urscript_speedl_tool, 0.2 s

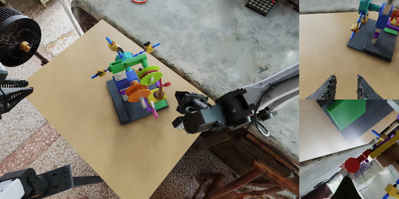R 87 610 260, -53 52 67, -78 -61 -14, 0. L -331 430 207, 56 60 57, 70 3 -71, 26. Camera 709, -2 93 37, 100 2 0

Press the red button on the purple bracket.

speedl(in_tool([0.000, 0.000, 0.000, 0.00, 0.00, 0.00]), a=5) # right
rq_move(255) # right
speedl(in_tool([-0.048, 0.007, 0.018, 0.02, -0.01, -0.04]), a=5) # left
rq_move(186) # left
